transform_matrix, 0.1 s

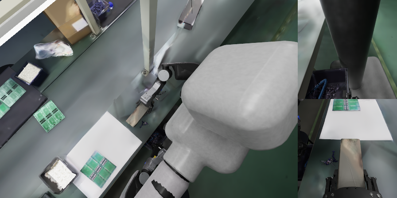R 240 77 41, 0 79 -62, 100 -1 -1, 62. L 21 158 -60, 7 -76 -64, -99 0 -11, 2. Camera 118 163 873, 15 -19 -97, -78 -62 0
right matrix: 0.008 1.000 0.002 0.240 0.616 -0.006 0.788 0.077 0.788 -0.005 -0.616 0.041; gripper: 0.062
left matrix: -0.079 -0.994 0.071 0.021 -0.648 -0.003 -0.762 0.158 0.758 -0.106 -0.644 -0.060; gripper: 0.002

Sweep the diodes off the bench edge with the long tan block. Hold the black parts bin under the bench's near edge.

right matrix: 0.005 1.000 -0.005 0.245 0.611 0.001 0.791 0.084 0.791 -0.007 -0.611 0.041; gripper: 0.021
left matrix: -0.079 -0.994 0.071 0.022 -0.647 -0.003 -0.762 0.158 0.758 -0.106 -0.643 -0.060; gripper: 0.000
